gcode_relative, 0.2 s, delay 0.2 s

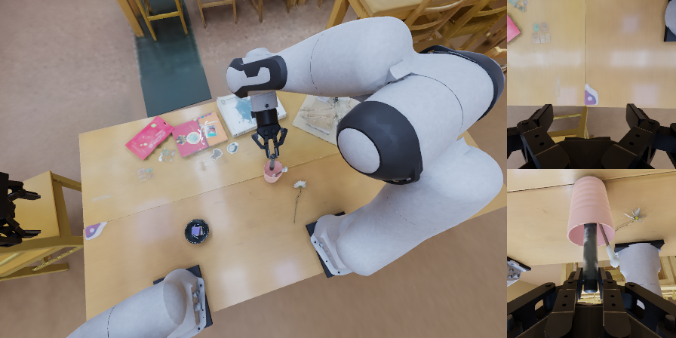R 339 -167 183, -80 8 -60, -12 -99 4, 19. L 317 497 340, 0 -1 -100, -100 1 0, 85. Camera 89 -1 862, 30 -11 -95, -33 -95 1

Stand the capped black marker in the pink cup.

T1 G91 G1 X-0.2 Y-0.2 Z-13.1 A0.0 B0.0 C0.0 S0.1
